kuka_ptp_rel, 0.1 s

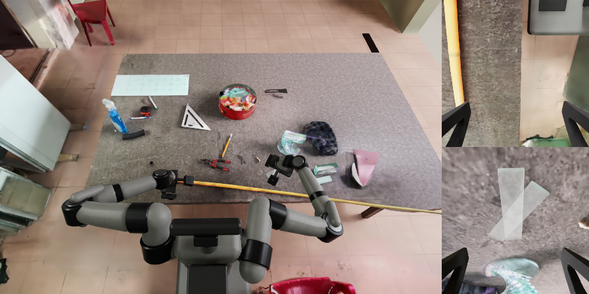R joints 0 72 1 -117 -52 -41 -63, 433 -353 86, 28 -10 -96, 50 87 6, 89. L joints -54 73 -75 -141 -6 58 -58, 302 181 139, -2 1 -100, -100 0 2, 89. Camera -172 -29 1256, 53 -2 -84, -2 -100 1

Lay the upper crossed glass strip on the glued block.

R: PTP_REL {A1 -1.62, A2 -0.34, A3 -3.00, A4 0.92, A5 -1.53, A6 0.40, A7 0.22}
